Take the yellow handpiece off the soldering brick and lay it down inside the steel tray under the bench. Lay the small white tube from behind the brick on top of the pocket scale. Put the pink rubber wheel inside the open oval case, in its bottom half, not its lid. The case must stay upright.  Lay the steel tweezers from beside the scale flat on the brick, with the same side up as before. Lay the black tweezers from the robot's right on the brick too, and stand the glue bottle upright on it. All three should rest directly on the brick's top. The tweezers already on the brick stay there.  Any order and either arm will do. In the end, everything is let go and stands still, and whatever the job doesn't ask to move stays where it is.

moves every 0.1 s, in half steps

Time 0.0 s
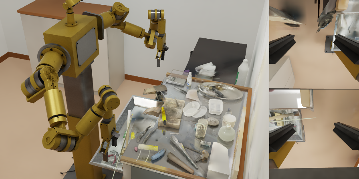C535 R470796529502600501466501406092e430744499 L547795752501600499465499406091e535750796

R508490505499492498500
R518478508498484494500
R537460520497470491489e525458497
R549446529496458489489e535442498
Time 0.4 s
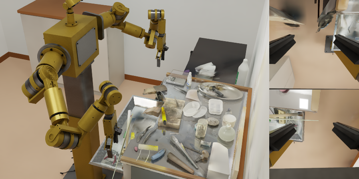C535 R475791533505600500483501401085e434740500 L547795752501600499465499406091e535750796

R554440531495454487485
R559440540497452486492
R562448552498450488489
R560456559497450491493e542448521
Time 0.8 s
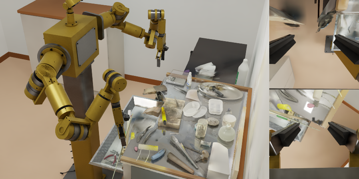C535 R487781543513599502521499402069e444733505 L547795752501600499465499406091e535750796

R558466564495450491490e541448523
R556470560493450492494
R556476571493450494491
R553480574493450494495
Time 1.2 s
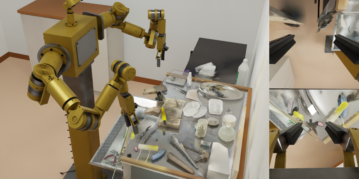C535 R499776557517598503557493418057e453726512 L547795752501600499465499406091e535750796

R556484577495452493492e537470542
R557488575497452492495e532470540
R558490570497452492493
R557494575497454492500
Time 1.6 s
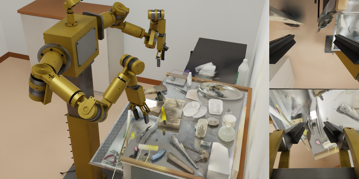C535 R512775573520598509582488445048e460722522 L547795752501600499465499406091e535750796

R559498579499456492495
R561502580500456494500
R564508577502456493500
R565512578502456493500
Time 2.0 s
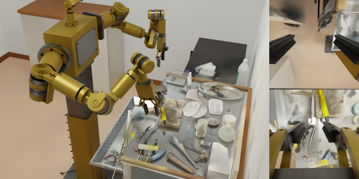C535 R526777590522596517596482476045e466720533 L547795752501600499465499406091e535750796

R561516573502460495500
R559516574503464497500
R543510554504474499495
R526504537504482499495
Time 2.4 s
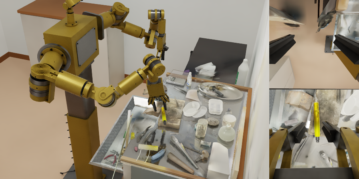C535 R536780602520595524598480498043e469719543 L547795752501600499465499406091e535750796

R514500516501492497500
R501496504
R501496497
R501496497
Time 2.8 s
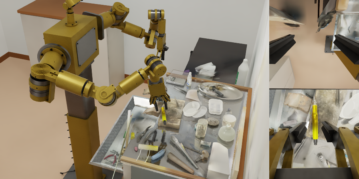C535 R538780604520595525598479501040e470719545 L547795752501600499465499406091e535750796

R501496497
R501496497
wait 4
R505516502
R508532505
R509546507
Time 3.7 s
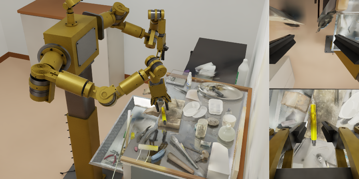C535 R540783605521595525598478501040e470720546 L547795752501600499465499406091e535750796

R512556509
R507546508
R503530508
R500514506500500500460
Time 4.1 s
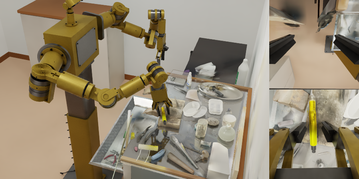C535 R542791606520595525598479501033e470724547 L547795752501600499465499406091e535750796

R499504503500500500460
R500502500500500500474
R500502500500500500480
R500500500500500500480
R500500500500500500480
R498484501
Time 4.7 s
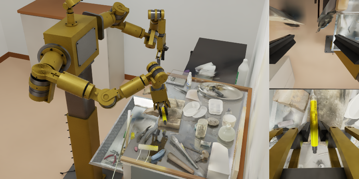C535 R542792606520595525598479501020e470724548 L547795752501600499465499406091e535750796

R497466503501502502490
R491458516500512500490
R484452531499518498490
R484464531499514498490
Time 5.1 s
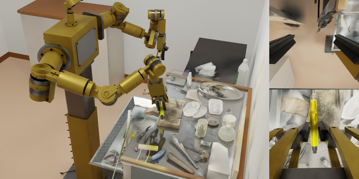C535 R539784610522595523598480491020e470721549 L547795752501600499465499406091e535750796

R488476526499512498490
R492488514500506500490
R499496504
hold
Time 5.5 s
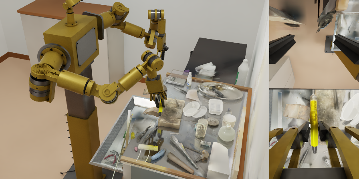C535 R537782613523595522597480487020e471720551 L547795752501600499465499406091e535750796

hold
hold
R485500512500504500490
R470502522500506500490
R441504543499510498490
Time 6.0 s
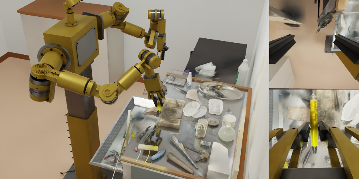C535 R533781616525595520596479482020e471721552 L547795752501600499465499406091e535750796

R419506557499518498490
R408508568500518500490
R403510572500518500490
R405520577499516498490
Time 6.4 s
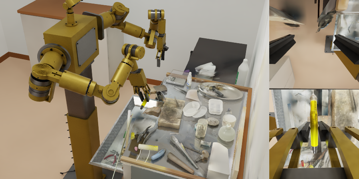C535 R514783629528595516592479466021e470727559 L547795752501600499465499406091e535750796

R406530581500516500490
R418558579500514500490
R434582575500512500490
R457604563501506502490
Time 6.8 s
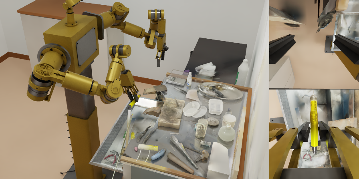C535 R499797645530595513587478455021e467736572 L547795752501600499465499406091e535750796

R477618553501502502490
R493628539
R502630533
R512630527
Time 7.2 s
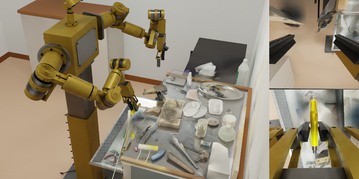C535 R501823653530594513586478454020e460749577 L547795752501600499465499406091e535750796

R520628525
R528618524
R532612522
R521584516
